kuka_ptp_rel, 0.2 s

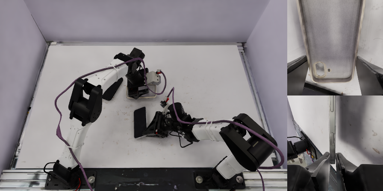R joints 39 89 28 22 -30 61, 190 -6 47, 21 80 -56, -2 -56 -82, 8. L joints -29 136 117 -57 18 57, 420 38 32, 4 -37 -93, -100 -2 -3, 75. Camera -153 1 944, 51 0 -86, 0 -100 -1

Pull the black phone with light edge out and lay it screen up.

R: PTP_REL {A1 -0.08, A2 0.15, A3 -0.05, A4 0.34, A5 -0.28, A6 0.09}
R: GRIP(0.0)
L: PTP_REL {A1 0.07, A2 0.21, A3 0.48, A4 -0.38, A5 0.19, A6 0.02}
L: GRIP(34.9)
